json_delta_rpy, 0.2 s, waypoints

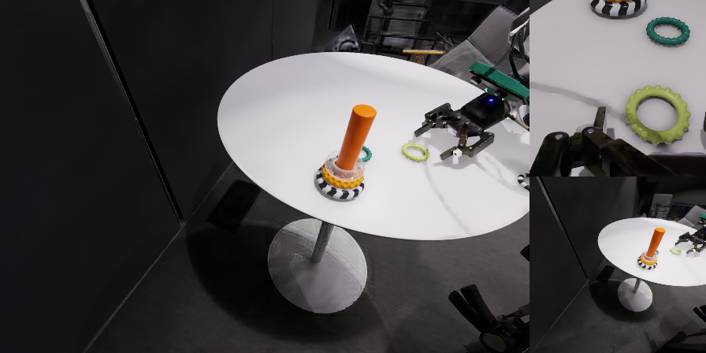R 569 -48 28, 13 82 -56, 99 -16 -1, 88. Camera 294 519 431, 62 -29 -73, -42 -91 0

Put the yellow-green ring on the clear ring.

{"arm": {"position": {"x": 7.7, "y": 8.1, "z": -12.0}, "rotation": {"roll": -1.3, "pitch": -0.4, "yaw": -1.0}}}
